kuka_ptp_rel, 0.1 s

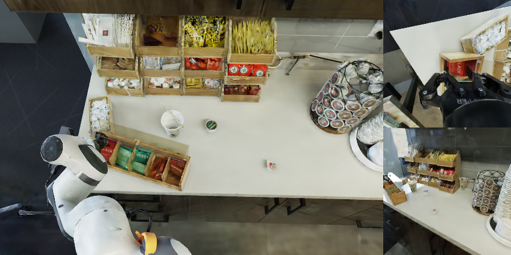R joints 80 30 -36 -103 -5 138 154, 507 483 77, 35 -8 -93, 91 -20 36, 57. Camera 126 120 1112, 45 4 -89, 10 -100 1

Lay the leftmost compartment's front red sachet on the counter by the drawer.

PTP_REL {A1 0.13, A2 0.06, A3 -0.04, A4 -0.21, A5 -0.03, A6 0.22, A7 0.08}
GRIP(57.5)
